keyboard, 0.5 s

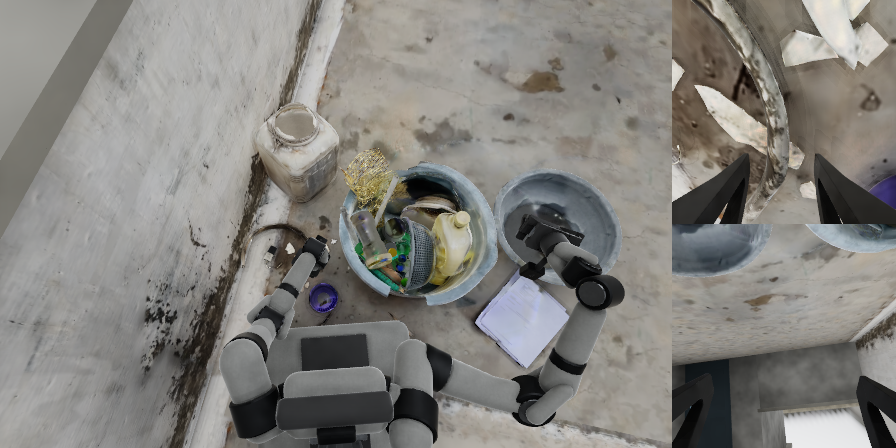R 511 881 337, 18 64 75, -93 -13 34, 89. L -122 1363 348, -20 98 0, 87 17 -47, 41. Camera 1404, -1 93 36, 100 1 0

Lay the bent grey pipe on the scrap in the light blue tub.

L> a2 f13 w1
